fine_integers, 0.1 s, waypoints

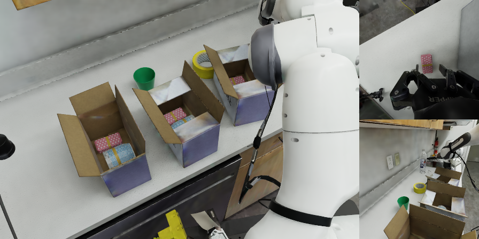R 668 -278 259, -2 -2 -100, 8 100 -2, 70. Camera -76 219 1060, 59 -7 -81, -17 -98 -4
66842,-27786,25883,-1331,-31235,369,6950

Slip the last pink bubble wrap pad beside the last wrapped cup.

67622,-27726,25123,-1193,-31420,10,6904
